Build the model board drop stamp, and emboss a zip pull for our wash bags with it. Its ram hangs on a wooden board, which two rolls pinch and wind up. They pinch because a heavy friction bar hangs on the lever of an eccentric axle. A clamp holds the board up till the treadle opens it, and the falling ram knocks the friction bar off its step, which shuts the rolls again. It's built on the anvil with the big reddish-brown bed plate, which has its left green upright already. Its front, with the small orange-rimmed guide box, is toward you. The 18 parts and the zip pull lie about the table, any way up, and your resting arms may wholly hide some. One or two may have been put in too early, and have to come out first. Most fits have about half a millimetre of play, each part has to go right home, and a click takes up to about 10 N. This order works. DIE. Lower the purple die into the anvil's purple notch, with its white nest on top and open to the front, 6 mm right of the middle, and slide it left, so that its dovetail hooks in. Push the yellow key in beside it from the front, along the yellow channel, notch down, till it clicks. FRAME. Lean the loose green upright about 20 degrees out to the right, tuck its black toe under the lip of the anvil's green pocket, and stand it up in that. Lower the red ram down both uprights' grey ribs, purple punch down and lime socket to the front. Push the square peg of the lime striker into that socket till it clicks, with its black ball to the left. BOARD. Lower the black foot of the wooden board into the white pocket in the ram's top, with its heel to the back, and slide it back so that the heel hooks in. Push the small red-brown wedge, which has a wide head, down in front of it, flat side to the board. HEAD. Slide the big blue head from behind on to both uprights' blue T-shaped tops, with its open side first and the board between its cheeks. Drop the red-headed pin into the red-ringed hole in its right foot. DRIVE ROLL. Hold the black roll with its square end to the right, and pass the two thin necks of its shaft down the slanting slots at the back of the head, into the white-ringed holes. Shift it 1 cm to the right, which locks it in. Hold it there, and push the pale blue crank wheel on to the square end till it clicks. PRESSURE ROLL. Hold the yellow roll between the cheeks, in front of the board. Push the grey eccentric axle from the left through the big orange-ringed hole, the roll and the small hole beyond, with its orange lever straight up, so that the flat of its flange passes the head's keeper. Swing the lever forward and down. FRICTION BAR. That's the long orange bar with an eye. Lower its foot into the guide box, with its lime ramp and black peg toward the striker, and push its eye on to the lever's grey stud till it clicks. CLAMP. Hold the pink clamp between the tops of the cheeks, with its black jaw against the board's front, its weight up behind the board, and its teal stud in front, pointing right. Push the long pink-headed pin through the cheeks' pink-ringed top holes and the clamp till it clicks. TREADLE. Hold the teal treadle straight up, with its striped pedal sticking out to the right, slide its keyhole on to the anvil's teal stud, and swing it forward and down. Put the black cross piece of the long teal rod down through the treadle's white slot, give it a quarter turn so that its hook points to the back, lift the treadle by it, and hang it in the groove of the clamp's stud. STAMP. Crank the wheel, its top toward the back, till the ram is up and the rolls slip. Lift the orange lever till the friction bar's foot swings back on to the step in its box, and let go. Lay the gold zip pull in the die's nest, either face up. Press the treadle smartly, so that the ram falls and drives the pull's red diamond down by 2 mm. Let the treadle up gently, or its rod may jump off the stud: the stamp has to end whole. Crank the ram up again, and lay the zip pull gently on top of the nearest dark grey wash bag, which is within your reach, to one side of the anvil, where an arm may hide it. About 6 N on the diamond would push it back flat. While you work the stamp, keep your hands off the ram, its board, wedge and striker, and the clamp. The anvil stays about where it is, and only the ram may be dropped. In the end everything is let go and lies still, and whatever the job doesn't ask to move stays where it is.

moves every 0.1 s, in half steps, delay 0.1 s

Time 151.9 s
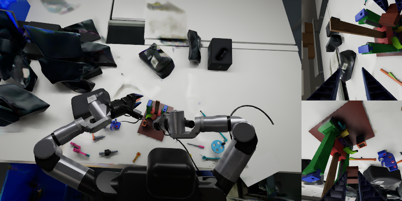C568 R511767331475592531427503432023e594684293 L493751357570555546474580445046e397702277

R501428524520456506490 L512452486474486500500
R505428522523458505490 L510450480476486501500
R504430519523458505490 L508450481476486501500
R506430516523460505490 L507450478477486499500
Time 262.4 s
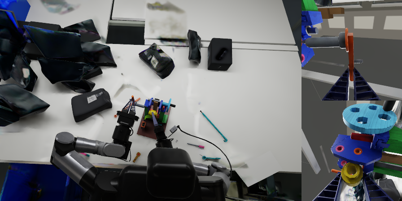C568 R507758339475477594506597525040e592770252 L480743354528492596404500528010e402721284

R502504508
R502504511
R504504512
R504504512
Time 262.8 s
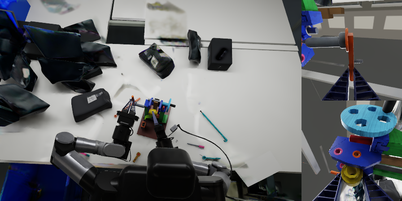C568 R507758340475477594506597525040e592770253 L480743354528492596404500528010e402721284

R504504512
R503504514
R503502514
R503502514
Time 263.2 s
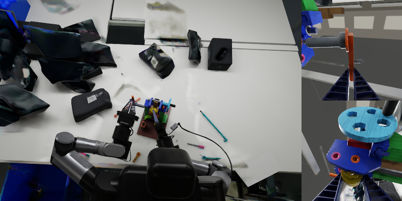C568 R508758343475477594506597525040e593770254 L480743354528492596404500528010e402721284

R503504514
R504504512
R503504507
hold
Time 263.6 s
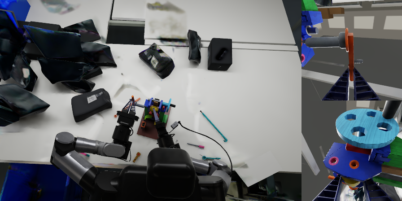C568 R508758345475477594506597525040e593769256 L480743354528492596404500528010e402721284

hold
hold
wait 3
L506500499
L512502496
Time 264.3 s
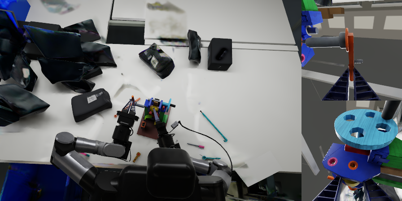C568 R509758345475477594506597525040e593769256 L480742353528492596404500528010e402720284

L512502496e523492527
L509504497499498502491e523490527
L512502496
L512502496
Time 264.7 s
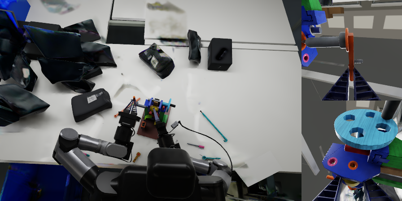C568 R509758345475478594506597525040e593769256 L482742353528492596404500528010e406719288

L511502498
L511504498
L509504497499498502491
L508502498e518492516
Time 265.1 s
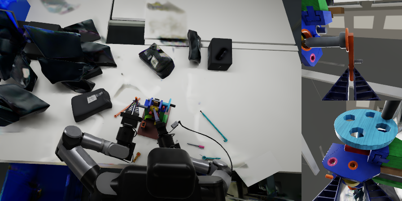C568 R509758345475478594506597525040e593769256 L485743352527492596404500527010e409719292

L511500498
L509502497
L508504498
L508502498
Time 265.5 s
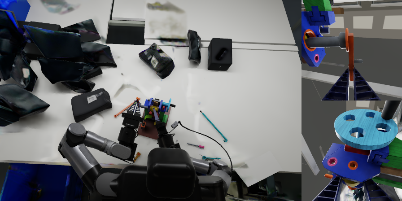C568 R509758345475478594506597525040e593769256 L487743351527492596404500527010e413718295

L508502498
L508502498
L506502499
L504502501
